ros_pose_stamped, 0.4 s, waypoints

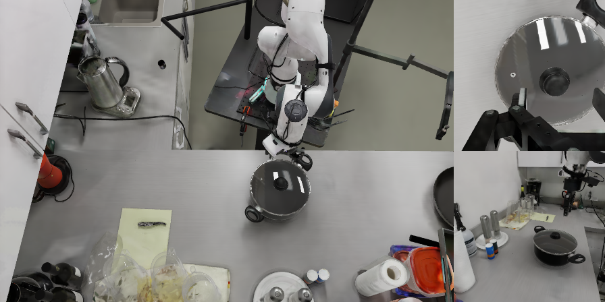R 440 120 271, -2 1 -100, -17 99 1, 72. Camera 1078 138 1518, -43 -16 -89, -35 94 0
pose: {position: {x: 0.4405, y: 0.1202, z: 0.2709}, orientation: {x: 0.084, y: -0.996, z: -0.007, w: 0.008}}
gripper: {position: 0.0716}

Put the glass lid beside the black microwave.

pose: {position: {x: 0.4713, y: 0.1449, z: 0.2210}, orientation: {x: 0.127, y: -0.992, z: -0.001, w: -0.002}}
